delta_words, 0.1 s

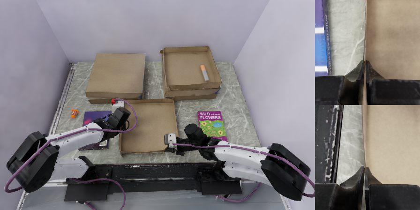R 62 811 229, -87 50 -2, -6 -8 100, 2. L -176 817 362, -4 77 64, 100 0 5, 2. Camera 858, 2 86 52, 100 -2 0

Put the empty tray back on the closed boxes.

R right 2 down 5 away 3 tipnear 4 cw 1 tipright 2 close 2 L right 2 up 1 tipright 1 close 2
